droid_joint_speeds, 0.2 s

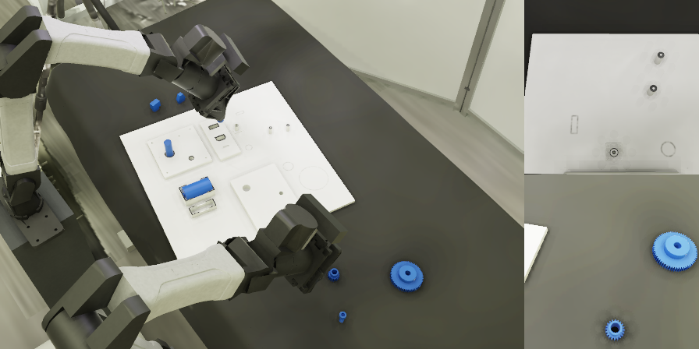R joints 0 74 39 -6 1 0, 336 -253 85, 75 -2 -66, -2 -100 1, 38. L joints -13 104 73 -22 0 0, 425 156 73, 58 -13 -80, -22 -97 -1, 10. Camera -62 -598 1098, 37 45 -81, 78 -63 0

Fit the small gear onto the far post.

[-0.03, 0.14, -0.19, 0.32, -0.02, -0.01, 0.49, 0.00, 0.00, 0.00, 0.00, 0.00, 0.00, 1.00]
